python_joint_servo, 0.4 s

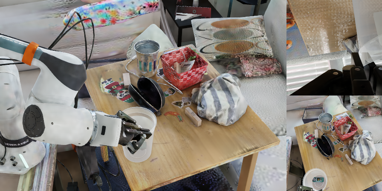R joints 15 -40 -57 -148 29 144 -76, 432 -235 137, 71 36 -60, -33 93 18, 7. Camera 376 -894 867, 6 74 -66, 100 -9 -1
arm.servo_j([0.258, -0.693, -0.994, -2.588, 0.499, 2.520, -1.327])
arm.gripper.move(0.007)

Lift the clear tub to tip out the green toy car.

arm.servo_j([0.249, -0.509, -0.945, -2.321, 0.315, 2.205, -1.171])
arm.gripper.move(0.000)
